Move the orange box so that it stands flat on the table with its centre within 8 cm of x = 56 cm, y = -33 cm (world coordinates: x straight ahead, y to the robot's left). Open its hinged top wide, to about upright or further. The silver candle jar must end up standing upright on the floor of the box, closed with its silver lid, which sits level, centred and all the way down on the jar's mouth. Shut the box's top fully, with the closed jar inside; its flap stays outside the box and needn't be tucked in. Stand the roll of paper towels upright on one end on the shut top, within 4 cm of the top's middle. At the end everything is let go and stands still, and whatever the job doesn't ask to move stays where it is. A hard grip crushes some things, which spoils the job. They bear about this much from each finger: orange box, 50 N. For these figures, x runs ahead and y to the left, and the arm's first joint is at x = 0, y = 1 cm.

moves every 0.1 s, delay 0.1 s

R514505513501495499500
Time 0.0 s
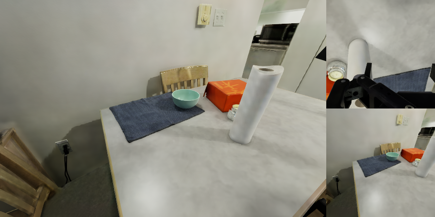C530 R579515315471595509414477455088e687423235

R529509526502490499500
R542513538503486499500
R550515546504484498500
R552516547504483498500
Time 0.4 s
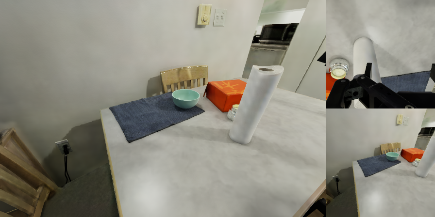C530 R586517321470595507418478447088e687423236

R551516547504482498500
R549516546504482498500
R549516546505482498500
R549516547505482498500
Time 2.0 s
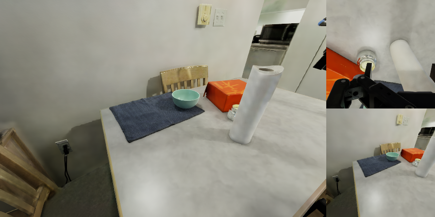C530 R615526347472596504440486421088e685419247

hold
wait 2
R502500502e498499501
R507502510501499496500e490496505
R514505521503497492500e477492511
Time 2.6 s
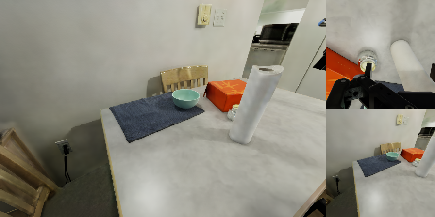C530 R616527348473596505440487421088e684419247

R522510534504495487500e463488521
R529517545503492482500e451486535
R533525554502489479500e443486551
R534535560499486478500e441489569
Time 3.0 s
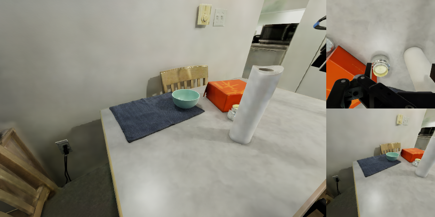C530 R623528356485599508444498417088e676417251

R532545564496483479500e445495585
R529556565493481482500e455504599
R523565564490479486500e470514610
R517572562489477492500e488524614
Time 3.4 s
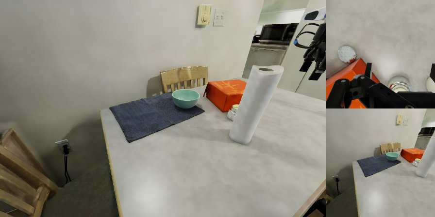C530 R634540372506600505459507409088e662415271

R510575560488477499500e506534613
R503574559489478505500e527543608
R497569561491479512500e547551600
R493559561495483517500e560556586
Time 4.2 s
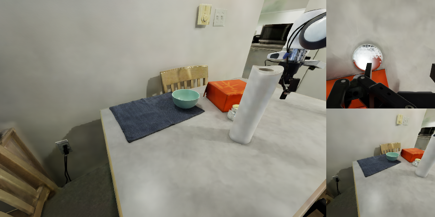C530 R640573402493600494497494400088e679436318

R496504543505497515500e545539517
R495502530504498511500e530528511
R492502517502499507500e516517507
R491502507501499503500
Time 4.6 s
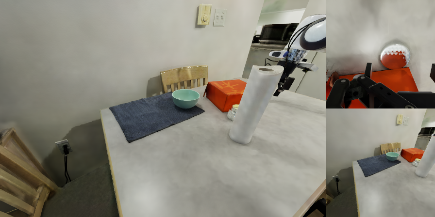C530 R642574415479598499500499400088e693446323

R490501501
R491501499
R494501499
R495501499
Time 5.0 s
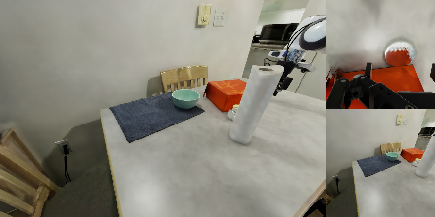C530 R641574416477597500501500400088e695448324

R496502499
R496502499
R497502499
hold
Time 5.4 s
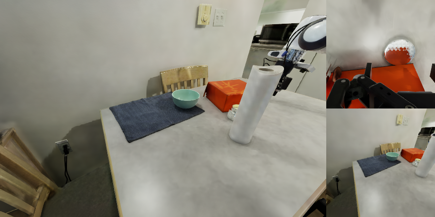C530 R640574416477597500502500400088e694449324

hold
R503501500
R503501500
R502500500
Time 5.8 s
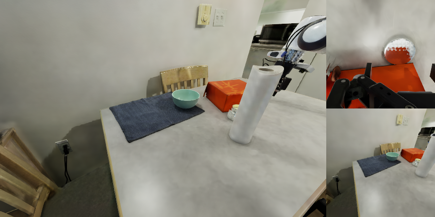C530 R639575416477597499502500400088e694449324

hold
hold
hold
hold
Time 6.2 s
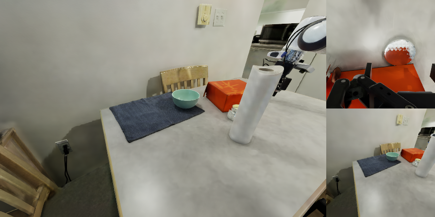C530 R639575416477597500501500400088e694449324

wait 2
R496513496500500500492
R490527493500500500492
R490537492500500500494
R490542493
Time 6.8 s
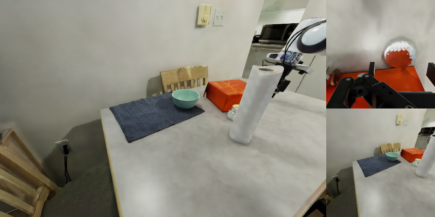C530 R639578415479598500501500400080e693450325

R493537496
R496530499
R497519501
R497510503
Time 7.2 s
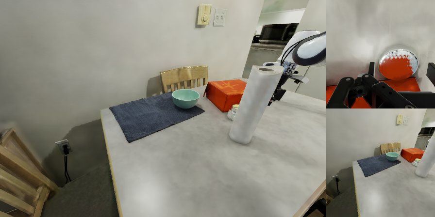C530 R638588413479598500501500400080e692454329

R497505504
R497503503
R497503503
R497503502
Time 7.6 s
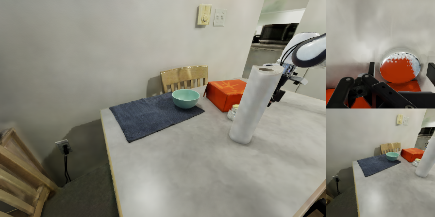C530 R638589414479598500501500400080e693455330

R497503501500500501460
R498502500500500501460
R499501500500500501460
R499499500500500501460
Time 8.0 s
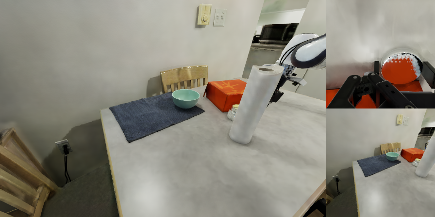C530 R637590414478598500501500400065e693456330

R500499500500500500460
R500499499500499500460
R500499499500499500460
hold
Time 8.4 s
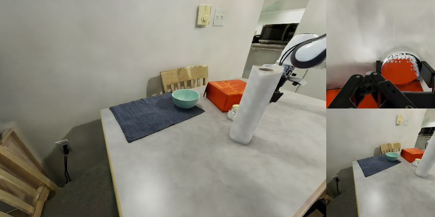C530 R637590414478598500501500400062e693456330

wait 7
R507483497
R513465496499501500490
R518456477498508497490
R523451457496515494490
R518453438495521491490
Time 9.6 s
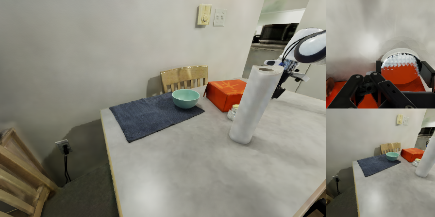C530 R639583415476597501499501400062e695453327

R512456428494524489490
R497458433495526488490
R485460442496527487490
R469462456496528487490
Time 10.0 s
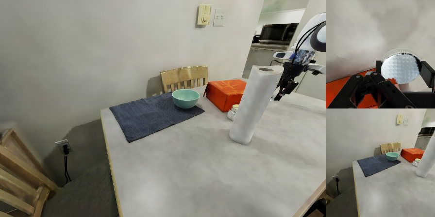C530 R638572399482598499478495402062e690438316

R456463467497529487490
R446464475496529487490
R441464479496528487490
R440467485496528487490
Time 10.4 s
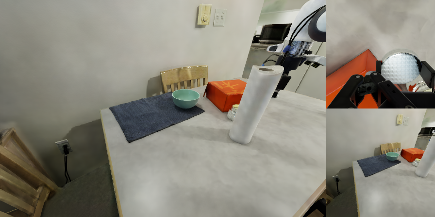C530 R623564390492600497454494411062e676429310

R439470491496528488490
R438478501497527490490
R436486508497525491490
R433496516497523492490
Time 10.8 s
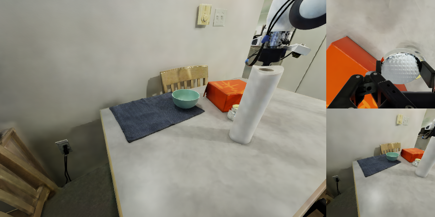C530 R603555386502600495434497425062e665428310

R431505521496522493490
R451510519496516495490
R471511515496511497490
R490509512497507498490
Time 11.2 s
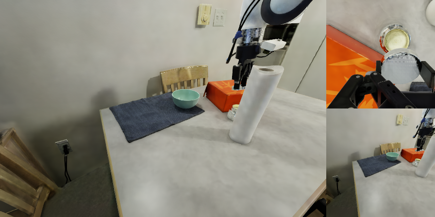C530 R585554389506599492422500437062e657434318

R500505509499505498490
R502501507500503498490
R501499503500503498490
R499498501
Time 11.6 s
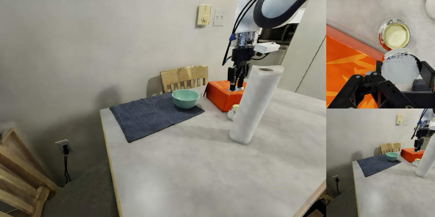C530 R584556392506599490420499440062e656438322

hold
hold
hold
hold
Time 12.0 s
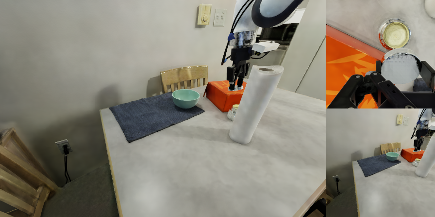C530 R583556392508599490419501442062e655438322

hold
hold
hold
hold
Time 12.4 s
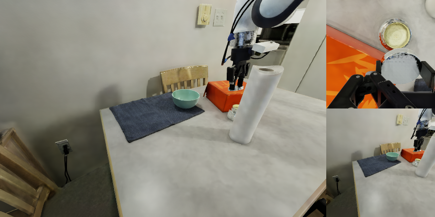C530 R584556392508599490419501442062e655438322

R505506491500497500490
R510512483500495500490
R513519477500493500490
R515524476501492501490
R514526484502493501490
R511527491502495501490
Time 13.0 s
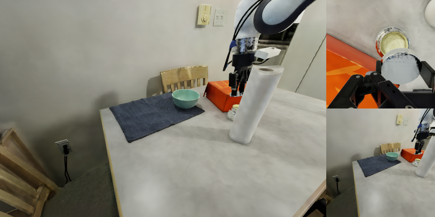C530 R585562387509599488421500439062e655438322

R507525497502496501490
R503525501502497501490
R500523502502498502490
R498520502502498502490
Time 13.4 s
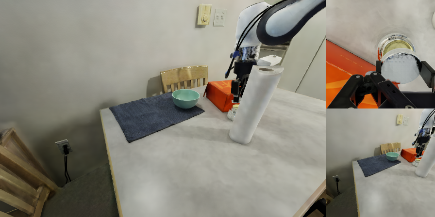C530 R588569385510599489422500437062e656439323

R498516500
R499512498502498501490
R501508496502497501490
R504505493502497501490
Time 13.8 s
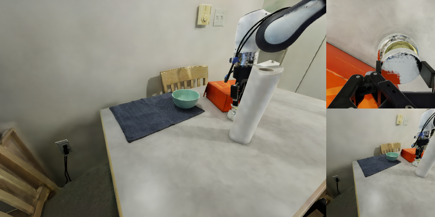C530 R588573385509599489423500436062e656441325

R506503491502496501490
R508502490502496501490
R510501490502494501490
R512499491503493501490
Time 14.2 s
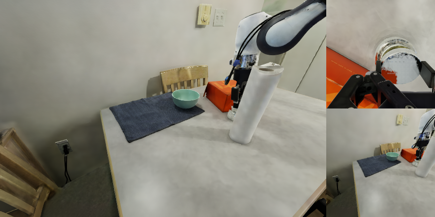C530 R588575383509599488424499435062e656441325

R513499492504492503490
R513499492505491504490
R513500492507491507490
R513501491509491509490
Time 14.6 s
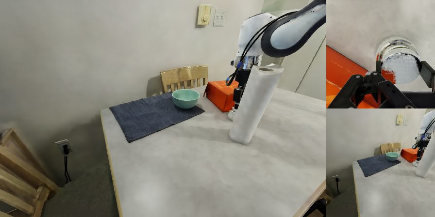C530 R589575383507599491428499431062e657440324

R513502490510491510490
R513502489511491510490
R513503488511492510490
R513503487511492511490
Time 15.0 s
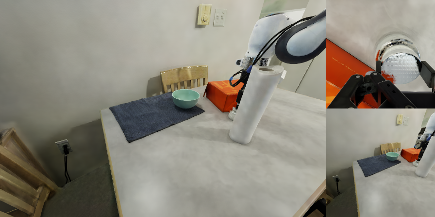C530 R590576383498600501432499427062e660438322

R513504487510492511490
R514504487510492511490
R513506487507493508490
R512507487505495505490
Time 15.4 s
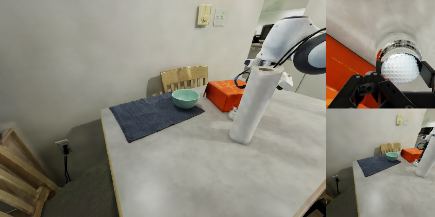C530 R591578383484598512437499422062e663436320

R511506487502496502490
R511506487
R511506487
R511506487
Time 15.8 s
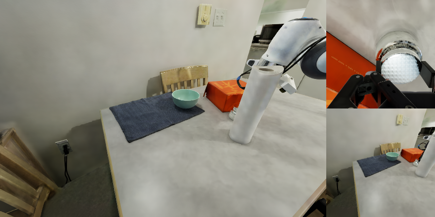C530 R591578383482597514438500421062e663436320

R511506487
R511506487
R511506487
R511506487
R506503494500498499516
R501499500500498499516
R501499500500498499516
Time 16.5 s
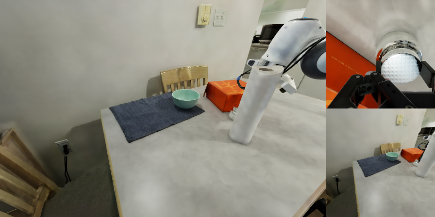C530 R591578383482597514438500421065e663436320

R500499500500498499510
R499487500
R498476499
R495462505500495500510
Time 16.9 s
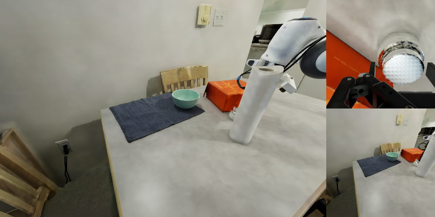C530 R591577383483598514438500421078e664435320

R495451512500493499510
R492456521501486497507
R488466528500480496500
R482477531500476496500
